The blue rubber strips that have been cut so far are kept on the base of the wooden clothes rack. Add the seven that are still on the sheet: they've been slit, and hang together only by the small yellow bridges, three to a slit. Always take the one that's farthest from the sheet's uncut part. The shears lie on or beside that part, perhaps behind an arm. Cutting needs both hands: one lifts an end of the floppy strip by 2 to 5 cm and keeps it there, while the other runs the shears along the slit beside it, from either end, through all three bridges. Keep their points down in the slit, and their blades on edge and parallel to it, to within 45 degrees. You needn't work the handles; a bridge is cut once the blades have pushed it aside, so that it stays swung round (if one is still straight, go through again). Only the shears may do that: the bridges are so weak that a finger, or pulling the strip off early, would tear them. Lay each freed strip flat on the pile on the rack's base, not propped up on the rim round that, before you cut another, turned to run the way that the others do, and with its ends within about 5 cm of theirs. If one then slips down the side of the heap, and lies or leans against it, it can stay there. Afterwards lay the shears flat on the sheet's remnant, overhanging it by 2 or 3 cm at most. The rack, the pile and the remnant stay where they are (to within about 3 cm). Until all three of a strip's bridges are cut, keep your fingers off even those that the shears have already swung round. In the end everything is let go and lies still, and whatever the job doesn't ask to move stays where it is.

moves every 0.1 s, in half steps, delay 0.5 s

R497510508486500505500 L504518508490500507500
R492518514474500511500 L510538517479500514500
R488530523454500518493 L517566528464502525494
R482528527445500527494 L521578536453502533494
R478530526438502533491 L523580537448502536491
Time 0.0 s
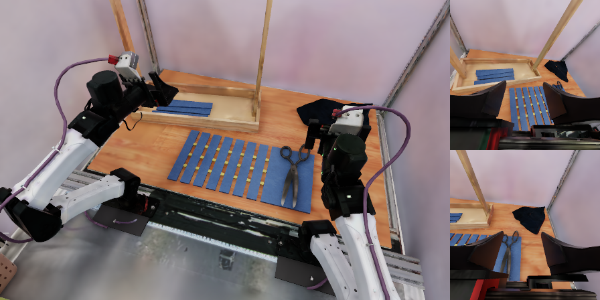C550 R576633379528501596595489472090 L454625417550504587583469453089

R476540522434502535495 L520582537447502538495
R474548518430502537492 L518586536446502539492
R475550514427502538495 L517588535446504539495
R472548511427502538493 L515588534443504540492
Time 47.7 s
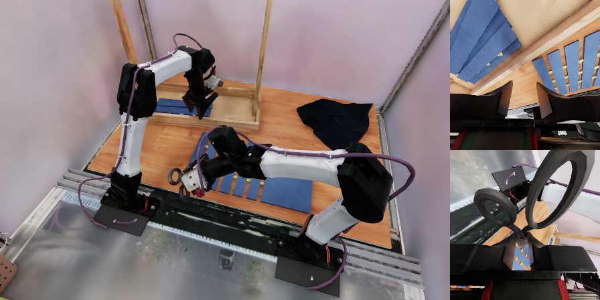C550 R468666361413549496458430557026 L472682446511599510575498433058

R500554500 L549576491510482497500
R503558500 L540548507511490496500
R504556498 L524536511508492499500
R504548498 L511524508504496501500
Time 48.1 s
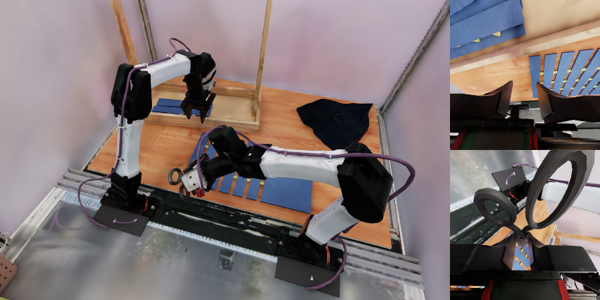C550 R468666361413549496458430557026 L472683439506599512593499462058

R503544500 L505520504
R504546498496500495490 L503520500
R505548496496500495490 L501520498
R505546496496500492490 L498518499
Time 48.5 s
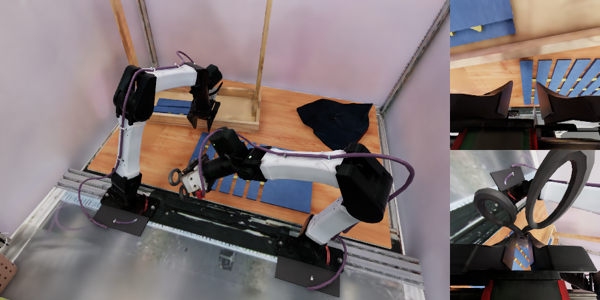C550 R468667361412547497459428556026 L478691436506599515595498470058

R504532498496500495490 L497514498
R500510500 L500506497
R499496502
R499492502
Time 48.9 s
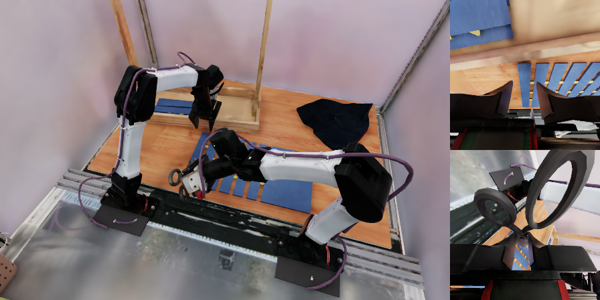C550 R468668361412547497460427556026 L479692437507598516596498471058

R502494501
hold
hold
R496496485 L501518498500500500489
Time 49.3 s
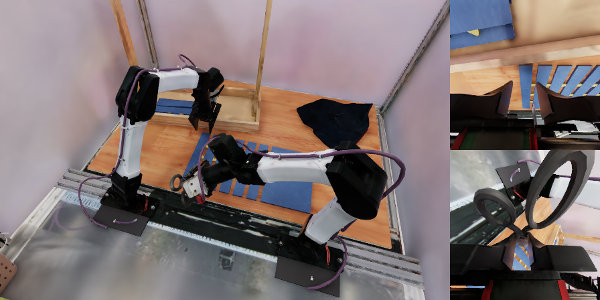C550 R468674360413550496457430557026 L479694437505599516596500472058

R492496474 L501534498500500500489
R488496469 L502540497500500500491
R487494468 L504534501
R488490476 L506526505
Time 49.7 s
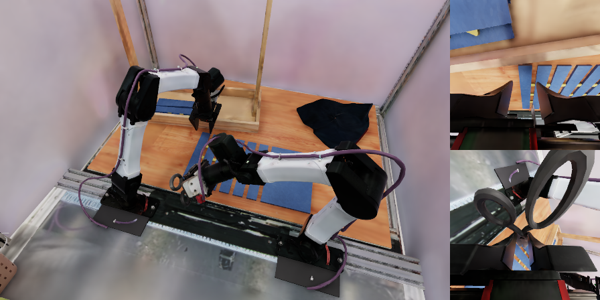C550 R468673361413549496458429557026 L479694437505599516596500471058

R491486486504508501490 L507518508
R493484490506508502490 L505516506
R494484495506508502490 L504514505
R496486499506508502490 L503516502
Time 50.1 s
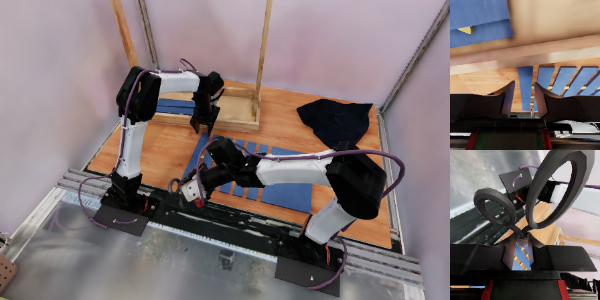C550 R467674356413549493456431557026 L478698436505599515596500471048

R496490502505508504490 L502520501
R499494502505508504490 L502522501
R499494504506508502490 L502518501
R499492504506506502490 L502512501
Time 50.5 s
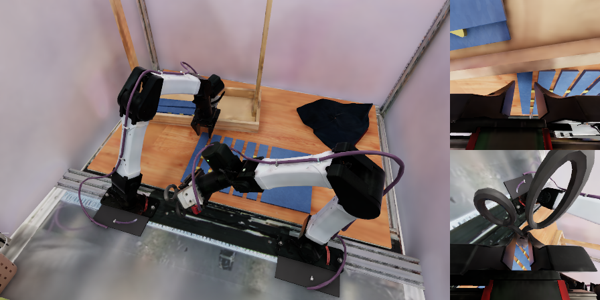C550 R465675352414550491455432557026 L479701437505599516596500471048

R498488506508506503490 L502506504
R498488509506506502490 L502504504
R498488509506506502490 L503504502
R500488507506506502490 L502504501
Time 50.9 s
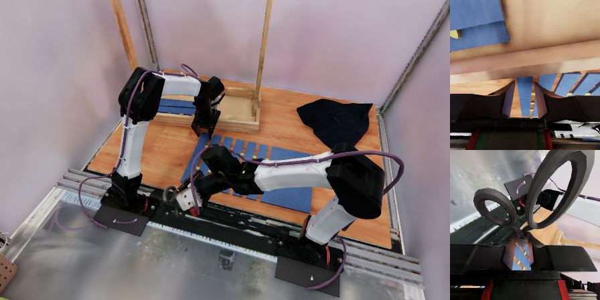C550 R465675351414550492455432557026 L479704437505599516596500471048

R500488507506506502490 L500504503
R499488504505504504490 L502504504
R499490504 L502504501
R499494504 L503504502
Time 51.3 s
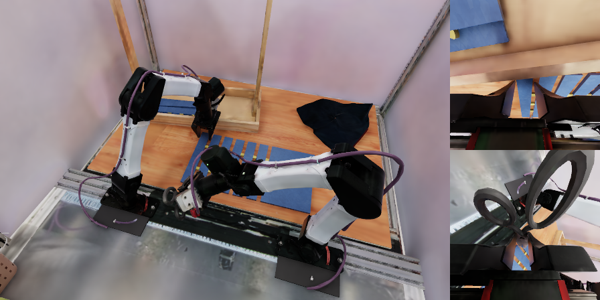C550 R465676351414550492455431557026 L479704436505599516596500471048

L502504501
L500504503
R501504498 L500504503
L502504501500500500472
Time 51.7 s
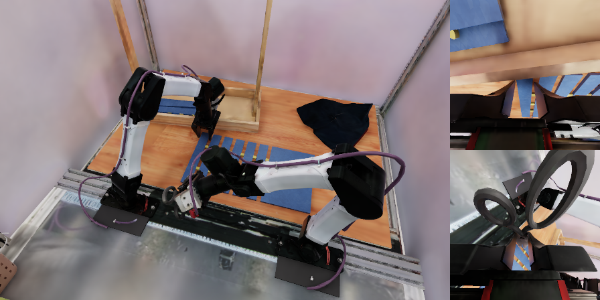C550 R465675351413550495457430557026 L479704436505599516596500471048

L501504498500500500472
L498502499500500500480
L498502499500500500485
R500500510 L496496499504498491485
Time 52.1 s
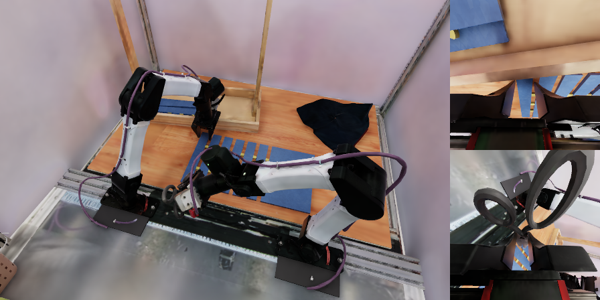C550 R464674352413549496458429556026 L479704436505599516596500471048

R501500518 L494490498509498484485
R501500528 L491480498517496470490
R500500530 L491474498517496463490
R499500524 L491474498512496467490
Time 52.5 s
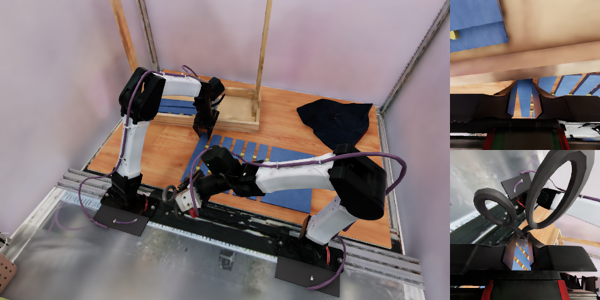C550 R464674351413549496458429556026 L479704437505599516596499471036

R493500512498494499490 L498470506512496467490
R489502502498492499490 L506466512515498466490
R488502499498492499490 L506462512518498466490
R488502499498492499490 L506462512515498469490
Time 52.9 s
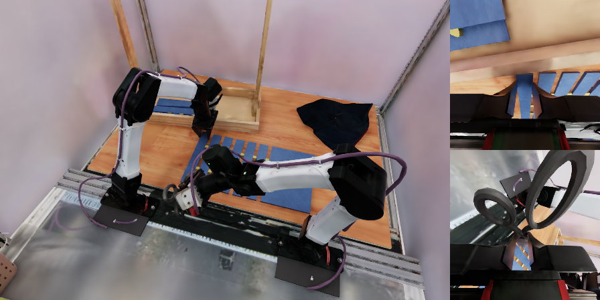C550 R465674353413549497459429557026 L479703436512597523596495472036

R488502499498492499490 L508458513517500468490
R488500499498494499490 L510454517519500467490
R490494500 L512454517518500469490
R494490501 L514456518515500476490
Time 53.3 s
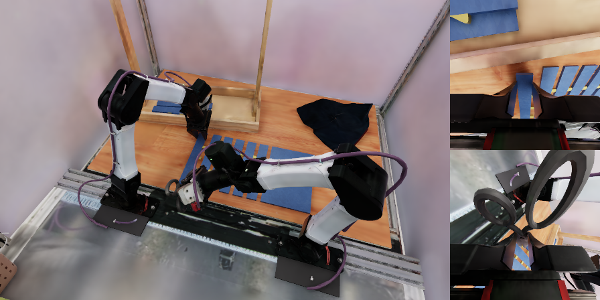C550 R466674356413548499460429558026 L476702435523593528595485474035

R499494502 L517462520512502481490
L518464519510502483490
R504506498 L517466518509502484490
R503504500 L514466518510502487490
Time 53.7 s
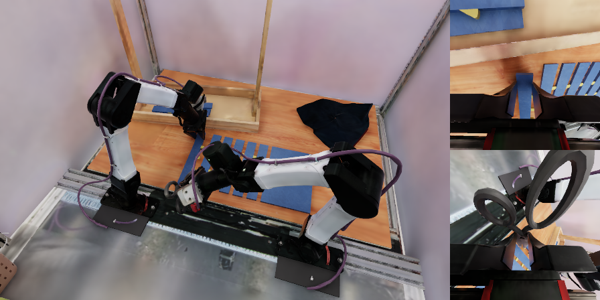C550 R465675356413549496458430558026 L474701434531590532594477475035

R503502500 L512470514508502489490
L509476512506500492490
L507486508504500495490
L502494504
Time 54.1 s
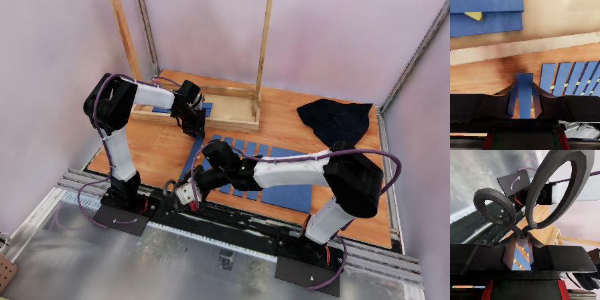C550 R464674356413548495458429557026 L475700435534588534593474475035

hold
hold
R505500514
R508502523
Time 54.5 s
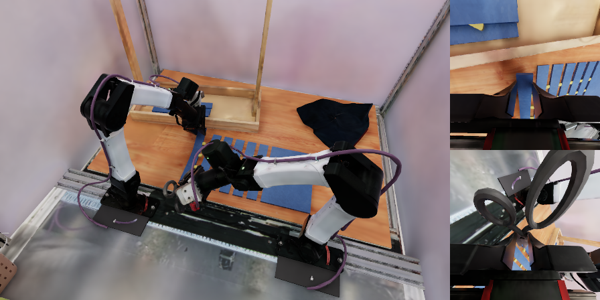C550 R464674355413549495457430557026 L476697436539585537592470473035

R506500522
R504500515
R497502500
R494500495500494500490
R494498501500494500490
R497498508
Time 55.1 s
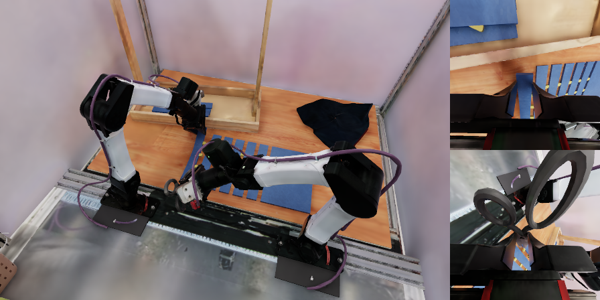C550 R465674357413549496458430558026 L476696436539584537591469473035

R498498509
R499498504
hold
hold
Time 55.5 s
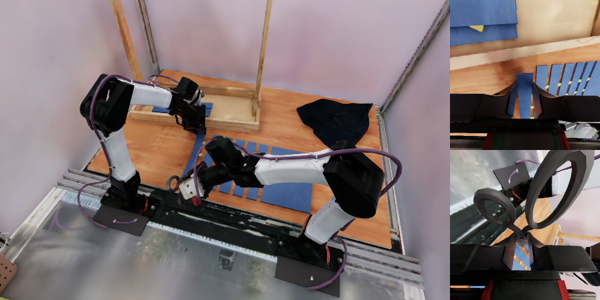C550 R466674360413549498459430558026 L476696436539584537591469473035

R496498505
R493496512
R495496514
R496498509
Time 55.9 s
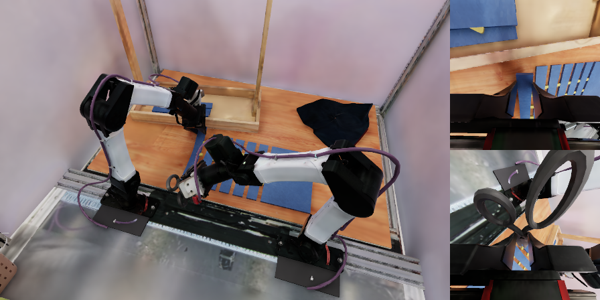C550 R466674360413549496458430557026 L476696437539584537591469473035

L500504497
L501504496
R500500507 L501504496
R498500513 L501504496
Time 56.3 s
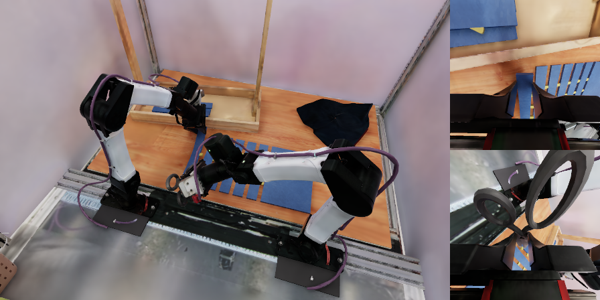C550 R466673361413549496458430557026 L476696437539584538591469473035

R500500517 L501504496
R499500522 L501504496
R500500523 L501504496
R502502524 L501502496
R501502518 L502502494
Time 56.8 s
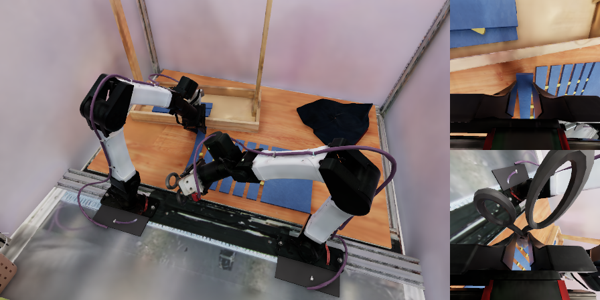C550 R465673362413549495457430557026 L476696437539584538591469473035

R502500514 L502502494
R499500512 L504502495
R500500510 L502502494
R504500515 L501502496
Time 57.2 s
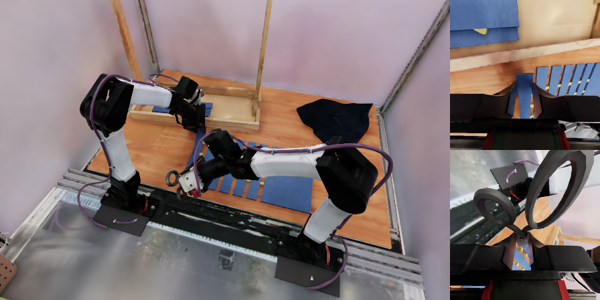C550 R465673363413549494457431558026 L476696437538584538592470474035

R508500519 L501502496
R512500521 L501502496
R510498517
R507500510
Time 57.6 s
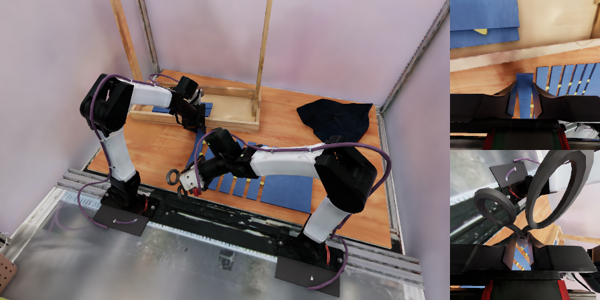C550 R465674364413549494457431558026 L476696437538584539592470474035

R508500506 L499502504
R507504500 L499502504
R505504496 L499500504
R502504491 L499500504
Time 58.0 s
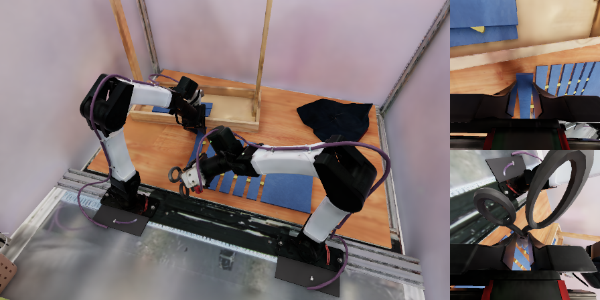C550 R467674368413550497458430557026 L476696436539584537591469474035

R501504488496496499490 L498502503
R500504487496496499490 L499500504
R500504490 L498500503
R500504490
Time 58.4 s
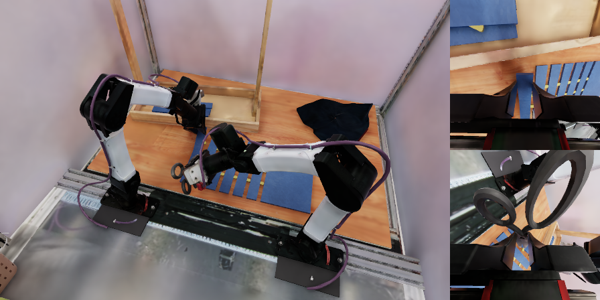C550 R468673371413549498459429557026 L476696436539584537591469474035

R502504494
R501502496
hold
hold
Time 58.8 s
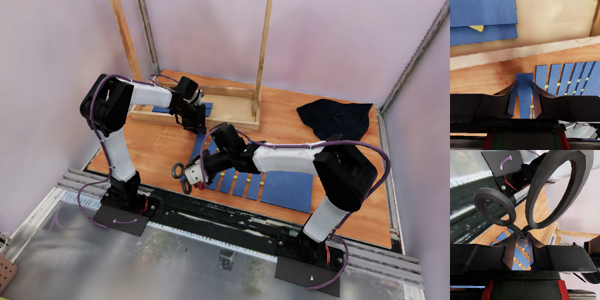C550 R468673371413549497458429556026 L476696436539584537591469474035

hold
hold
R502502507
R505504516
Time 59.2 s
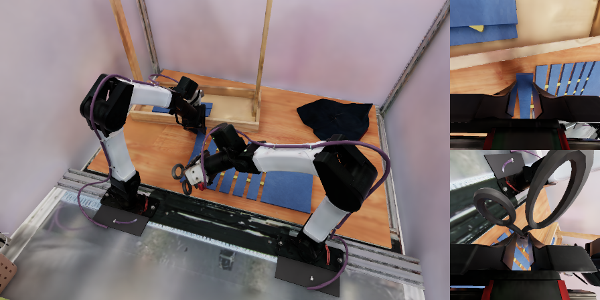C550 R468674370413549496458429557026 L476696436539584537591469474035

R505504514
R503502512
R501500506
hold
R500496507
R499494514
R500494513
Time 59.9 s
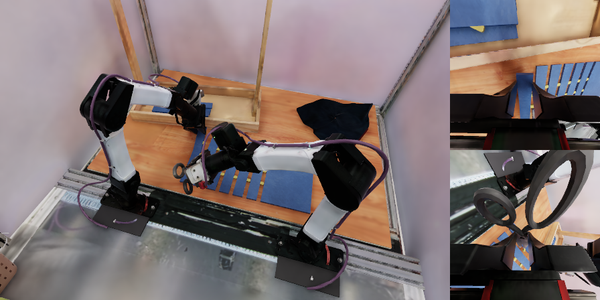C550 R469675371413549496458430558026 L476696436539584537591469474035

R500496510
hold
hold
R499498504
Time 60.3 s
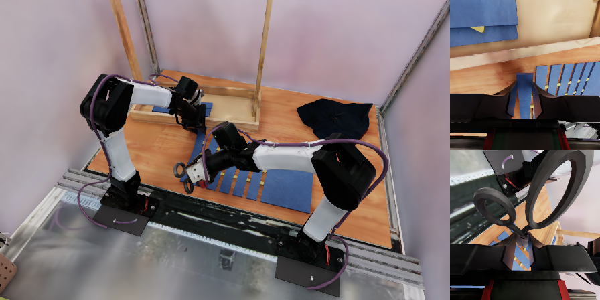C550 R469674372413549496458430558026 L476696437539584537591469474035

R496496512
R496494512
R498496509
hold
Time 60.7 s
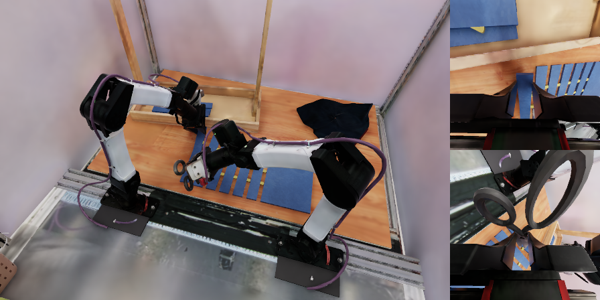C550 R469674373413549496458430557026 L476696437539584537591469474035

hold
R502500507
R502498511
R500498517
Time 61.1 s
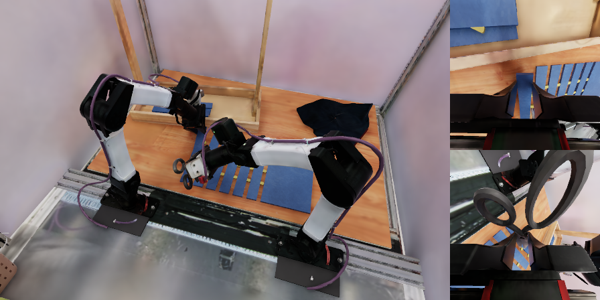C550 R469673374413549495458430557026 L476696437539584537591469474035

R500498520
R500498523
R503498522 L500502497
R503498520 L501502496
R502498517 L501502496
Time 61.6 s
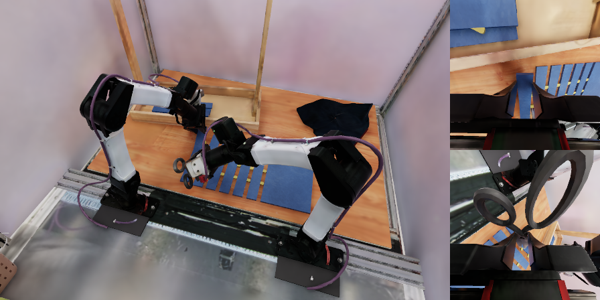C550 R469673375413549495457430557026 L476696437539584538591469474035

R501498516507502500490 L500504493
R501498516507502500490 L499502494
R504496521507502500490 L500502493
R508494526506502499490 L502502494
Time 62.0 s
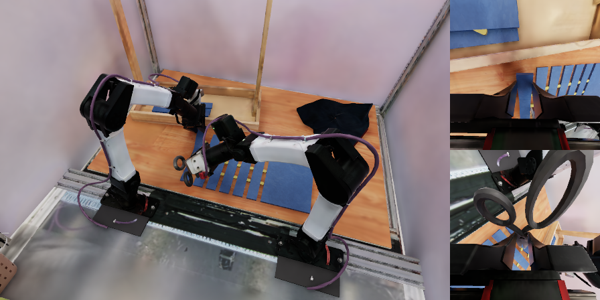C550 R469673377413549493457431559026 L476696438538584539592470474035

R509492529507502500490 L502502494
R510492530507502500490 L499502494
R510490527507502500490 L498502496
R509492522
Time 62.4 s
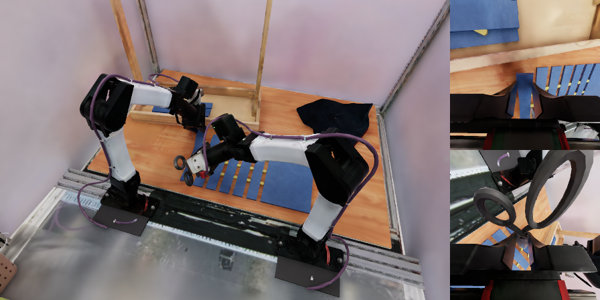C550 R469673377413549493457432559026 L476696438538584539592470474036

R504494511
L499500504
R503506492 L500500507
R503508490 L500500507
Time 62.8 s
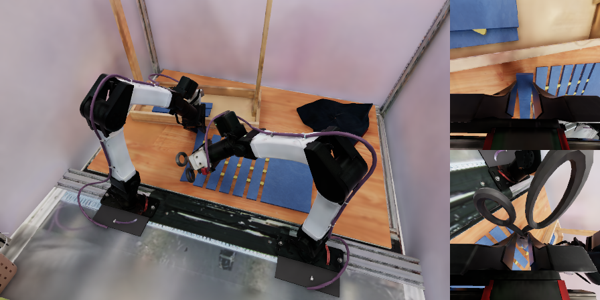C550 R470673381413549495457431558026 L476696437539584538591469474036

R503508490 L500498507
R502506491 L501500506
R500504493 L501498506
R499502494 L501498506
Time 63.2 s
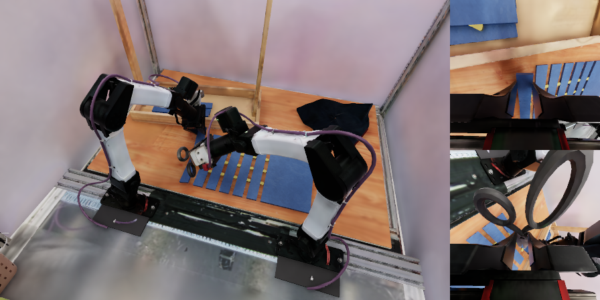C550 R471671384413548497459428556026 L476696436539584536591469474036

R501502496 L501498506
L501498506
L501498506
L501498506
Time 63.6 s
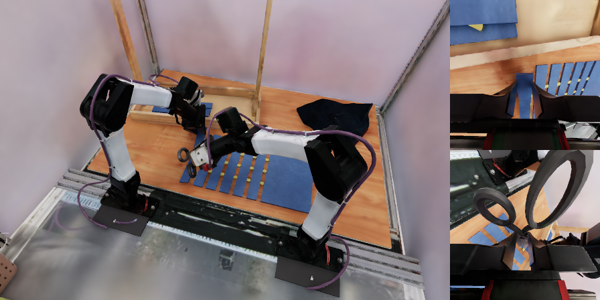C550 R471671383413549497458429557026 L476696436539584536591469474036

L499498504
L501498506
L502498504
L502498504
